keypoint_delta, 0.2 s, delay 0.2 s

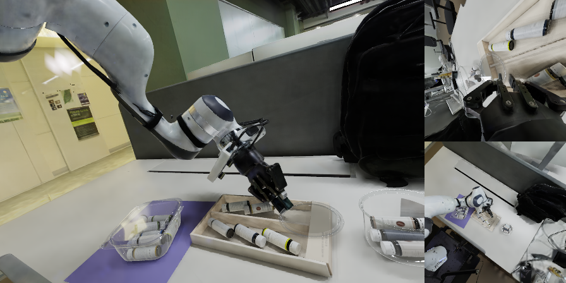R 107 304 439, 40 73 -55, -43 68 59, 20. Camera 341, -6 24 97, 97 22 0

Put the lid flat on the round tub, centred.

R499500500492513512509486488
